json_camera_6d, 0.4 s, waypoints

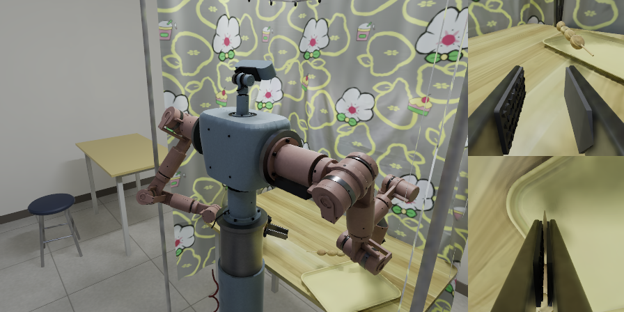R 506 388 1223, -13 91 39, -14 37 -92, 1. L 218 335 1336, 94 27 -20, -29 32 -90, 30. Camera 834, 0 -95 -33
{"right": {"position": [0.506, 0.388, 1.223], "rotation": [0.982, 0.171, -0.076, -0.135, 0.369, -0.920], "gripper": 0.001}, "left": {"position": [0.218, 0.335, 1.336], "rotation": [0.180, -0.908, -0.379, -0.288, 0.319, -0.903], "gripper": 0.030}}

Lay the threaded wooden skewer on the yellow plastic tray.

{"right": {"position": [0.513, 0.422, 1.169], "rotation": [0.980, 0.194, -0.035, -0.099, 0.333, -0.938], "gripper": 0.000}, "left": {"position": [0.218, 0.335, 1.336], "rotation": [0.179, -0.908, -0.378, -0.288, 0.319, -0.903], "gripper": 0.031}}
